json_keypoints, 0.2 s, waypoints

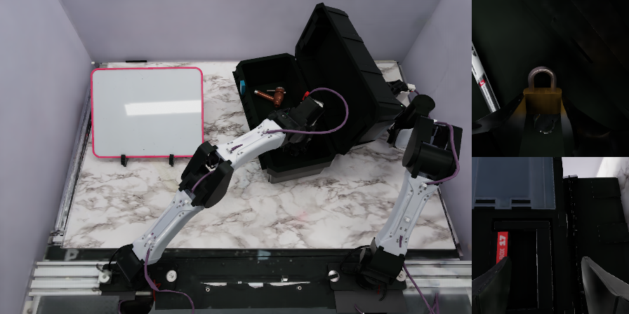R 534 -345 134, 80 60 3, -7 15 -99, 69. L 400 -152 30, 46 -34 -82, -50 -86 7, 35. Camera -157 43 956, 48 0 -88, 0 -100 0
{"right": {"points": [437.8, -416.4, 130.6, 537.1, -351.0, 177.8, 530.6, -338.1, 90.2]}, "left": {"points": [344.7, -110.9, 128.5, 386.0, -175.5, 32.1, 413.8, -127.8, 28.0]}}

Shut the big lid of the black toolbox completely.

{"right": {"points": [434.6, -408.9, 128.6, 532.2, -342.2, 178.2, 527.3, -329.7, 89.0]}, "left": {"points": [348.3, -110.8, 130.0, 400.6, -162.2, 34.5, 410.4, -144.9, 32.7]}}
